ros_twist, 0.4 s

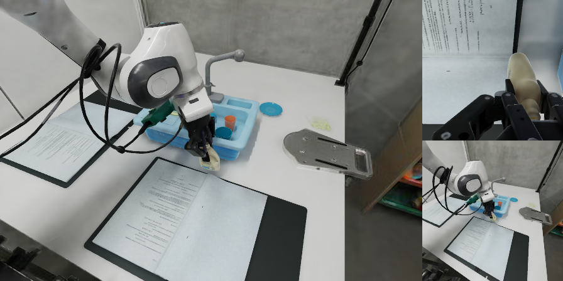R 613 -193 102, 2 -24 -97, 100 0 2, 29. Camera 223 -369 559, 67 29 -69, 39 -92 0

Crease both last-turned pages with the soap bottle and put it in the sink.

twist: {linear: {x: 0.039, y: 0.006, z: 0.154}, angular: {x: 0.06, y: 0.03, z: 0.74}}
gripper: {position: 0.000}
